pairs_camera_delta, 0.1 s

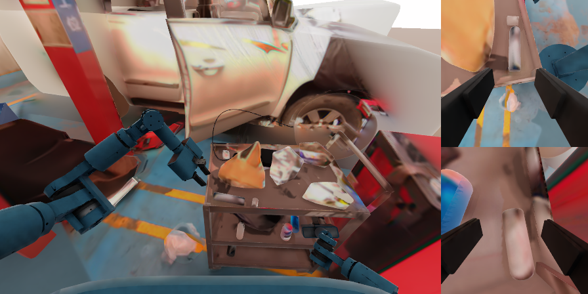R 487 415 936, 31 25 92, 95 -14 -28, 72. L -63 121 710, 54 72 43, -22 62 -75, 50. Base. Camera 1398, 1 -77 -63

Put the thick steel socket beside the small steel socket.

R: position x=+6 y=+9 z=+20 rotation rx=-0.8 ry=-0.3 rz=+0.7 grip=+1 | L: position x=+0 y=+0 z=+0 rotation rx=-0.1 ry=+0.1 rz=+0.1 grip=-1 | base forward=+0 left=+0 turn_left=+0.0
